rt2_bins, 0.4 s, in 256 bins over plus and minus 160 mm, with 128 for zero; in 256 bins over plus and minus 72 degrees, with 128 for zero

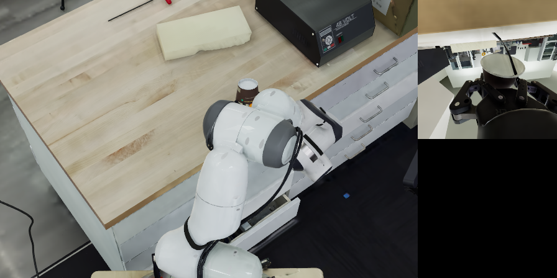R 600 -118 282, 78 63 7, -63 77 11, 76. Camera -568 3 1777, 56 0 -83, -1 -100 0

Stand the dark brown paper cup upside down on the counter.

0 129 129 111 129 126 127 35
